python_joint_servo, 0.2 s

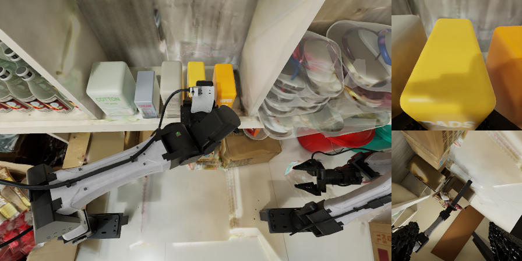R joints -56 131 55 -75 -35 -23, 153 -420 317, 8 91 -41, -78 -20 -59, 82. L joints -63 114 102 -28 -60 -33, 357 -12 592, 95 4 -32, 2 -100 -6, 41. Camera 51 6 1038, 40 -2 -92, -3 -100 1
right.servo_j([-0.973, 2.284, 0.968, -1.306, -0.616, -0.399])
right.gripper.move(0.082)
left.servo_j([-1.105, 1.990, 1.779, -0.491, -1.043, -0.575])
left.gripper.move(0.041)

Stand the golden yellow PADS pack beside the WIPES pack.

left.servo_j([-1.103, 1.982, 1.736, -0.414, -1.009, -0.569])
left.gripper.move(0.000)
